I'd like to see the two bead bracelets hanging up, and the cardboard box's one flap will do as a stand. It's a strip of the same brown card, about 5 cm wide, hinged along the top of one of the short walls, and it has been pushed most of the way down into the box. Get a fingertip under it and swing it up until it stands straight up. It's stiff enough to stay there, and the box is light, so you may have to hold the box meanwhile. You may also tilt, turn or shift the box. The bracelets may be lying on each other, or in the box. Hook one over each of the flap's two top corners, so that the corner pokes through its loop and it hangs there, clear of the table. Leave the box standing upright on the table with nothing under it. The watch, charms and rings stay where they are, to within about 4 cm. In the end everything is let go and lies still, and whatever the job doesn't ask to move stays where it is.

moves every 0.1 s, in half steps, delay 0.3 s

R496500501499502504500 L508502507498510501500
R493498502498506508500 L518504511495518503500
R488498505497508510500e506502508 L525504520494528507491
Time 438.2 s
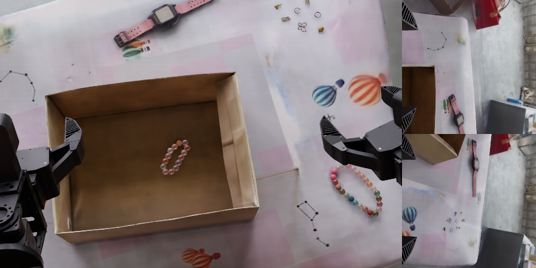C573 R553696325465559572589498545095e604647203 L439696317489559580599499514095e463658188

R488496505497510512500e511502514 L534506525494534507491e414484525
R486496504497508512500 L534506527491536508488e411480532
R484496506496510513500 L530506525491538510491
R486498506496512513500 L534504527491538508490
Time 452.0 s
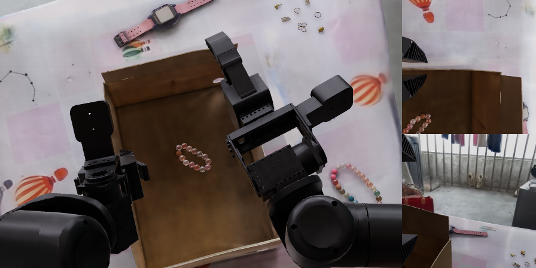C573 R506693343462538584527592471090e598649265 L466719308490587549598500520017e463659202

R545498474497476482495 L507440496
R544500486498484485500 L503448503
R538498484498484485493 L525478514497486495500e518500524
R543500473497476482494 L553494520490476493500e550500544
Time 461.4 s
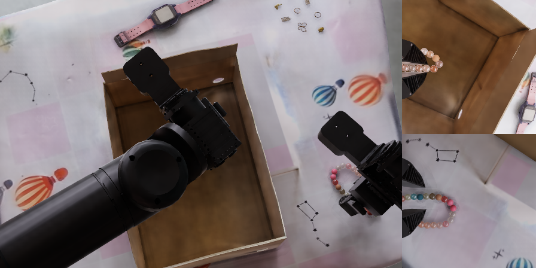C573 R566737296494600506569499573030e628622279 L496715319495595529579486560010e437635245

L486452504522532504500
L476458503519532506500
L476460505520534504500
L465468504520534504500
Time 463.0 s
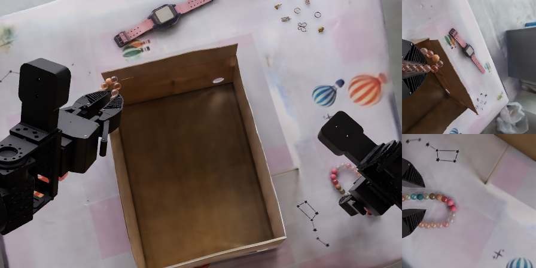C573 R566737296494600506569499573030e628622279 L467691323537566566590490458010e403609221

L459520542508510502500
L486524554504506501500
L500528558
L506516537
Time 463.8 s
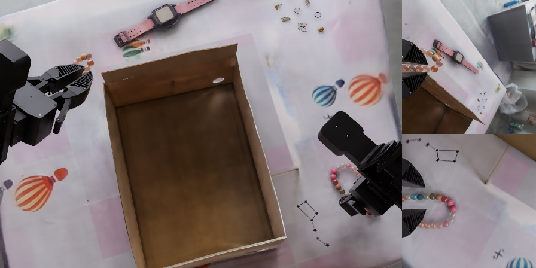C573 R566737296494600506569499573030e628622279 L456696336548559565580500440010e407613226

L527500508
L517500505
L513500504
L513500504
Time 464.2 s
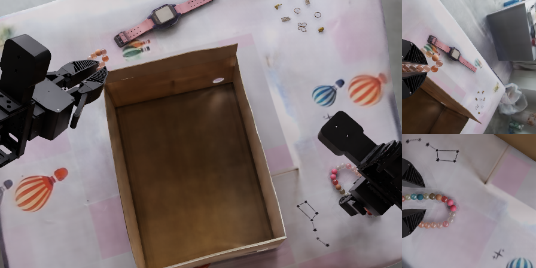C573 R566737296494600506569499573030e628622279 L462697338548559565580500440010e408615229

L517498505
L517498505
L517498505
L513498504e504510499
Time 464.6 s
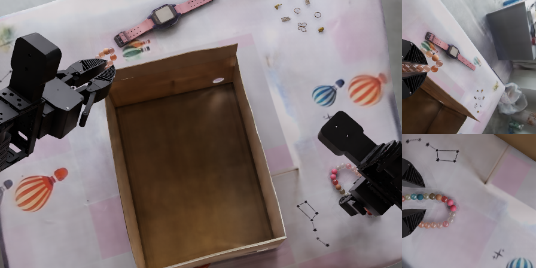C573 R566737296494600506569499573030e628622279 L465697338548559565580500440010e409615230

L508498502e503510497
L504498501
hold
hold
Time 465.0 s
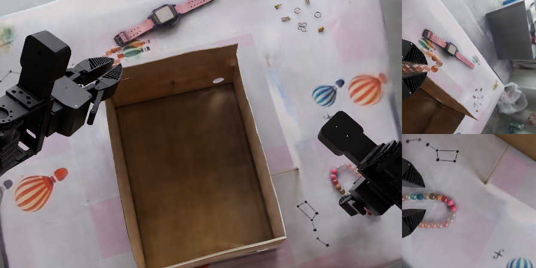C573 R566737296494600506569499573030e628622279 L467697339548559565580500441010e410616231

hold
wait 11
L500500500500500500509
L500500500500500500509
L500500500500500500507
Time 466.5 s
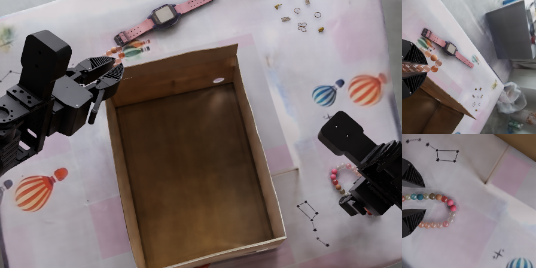C573 R566737296494600506569499573030e628622279 L467697339548559565580500440010e410617231

hold
hold
hold
hold
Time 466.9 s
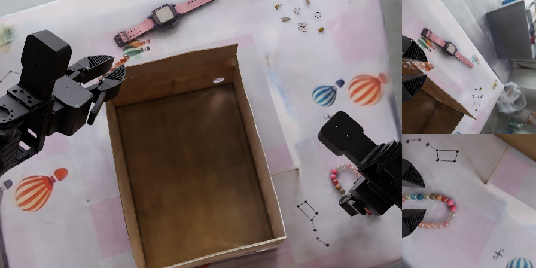C573 R566737296494600506569499573030e628622279 L467697339548559565580500440017e410617230

L495490494500500500505
L489480486500500500505
L481466480
L477458472
L472460461
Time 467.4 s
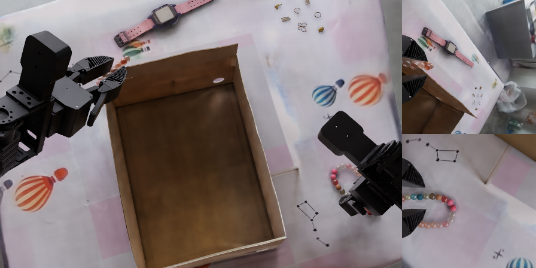C573 R566737296494600506569499573030e628622279 L467696338549559564580499440020e409616229

L469466449
L470472447
L480482463
L486488469
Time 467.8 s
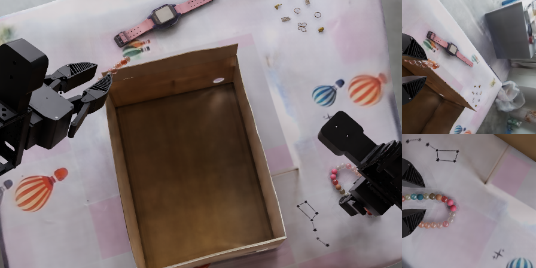C573 R566737296494600506569499573030e628622279 L462689331549559565580500440022e404611222

L486490469
L484492470
L486492475
L490494478
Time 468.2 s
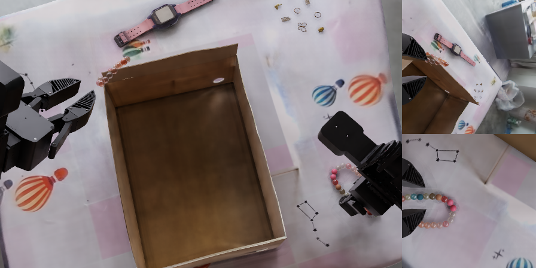C573 R566737296494600506569499573030e628622279 L458685323548559565580500440022e400606214

L492496483
L494498484
L492498485
L492498485
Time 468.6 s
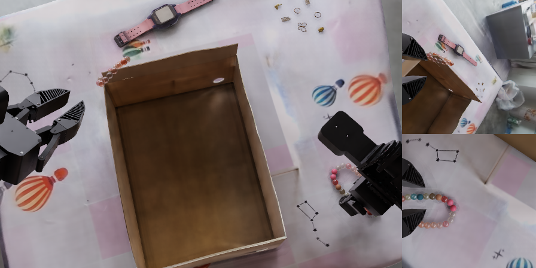C573 R566737296494600506569499573030e628622279 L455683319548559565580500440022e399604209

L494498486
L497500489
L498502493
L499504498
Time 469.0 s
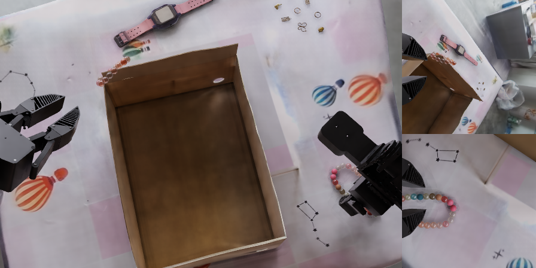C573 R566737296494600506569499573030e628622279 L454682316548559565580500440022e398602207

L499504498
L499504498
hold
hold
hold
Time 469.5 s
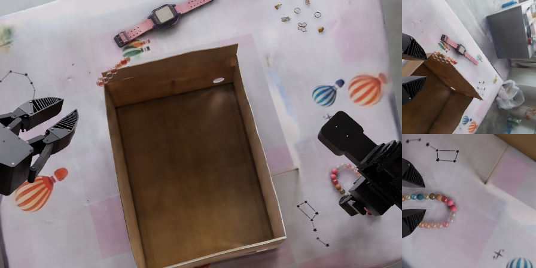C573 R566737296494600506569499573030e628622279 L454682315549559565580500440022e398602206

R501504498493498494500
R502510494488496490500
R499510502490496491500
R501512502495498494500
R499512504
R499508502
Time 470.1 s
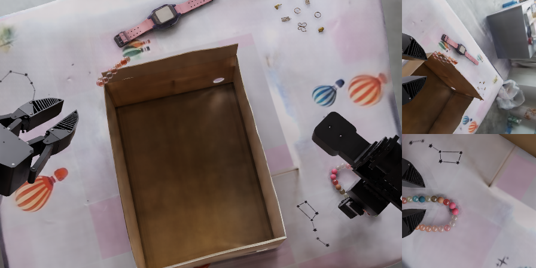C573 R566738295499600501567500574030e625623281 L454682315549559565580500440022e398602206

R499506502
R500506500
R500506500
R498506499
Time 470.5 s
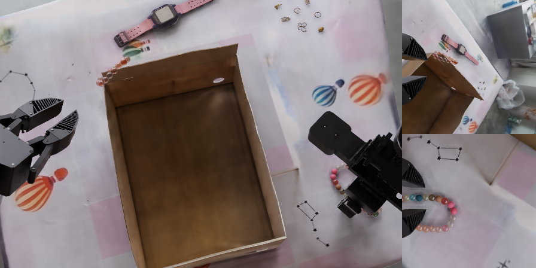C573 R566740295500600500567500574030e623625282 L454682315548559565580500440022e398602206

R498506499
R501506498
R501506498
R499506498
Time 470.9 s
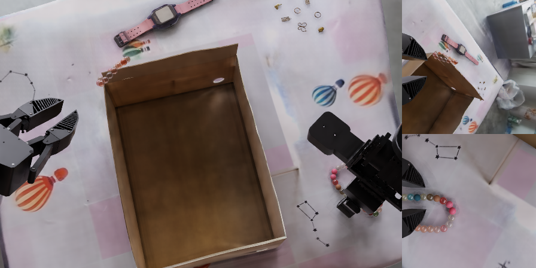C573 R566741296500600500567500574030e622625282 L454682315548559565580500440022e398602206

R498506499
R500506500
R500500500
hold
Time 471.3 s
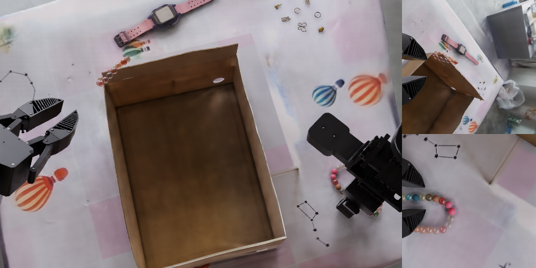C573 R566742295500600500567500574030e622625282 L454682315548559565580500440022e398602206

R500498500
R500496500
hold
R502498501500500500477
R502496501500500500477
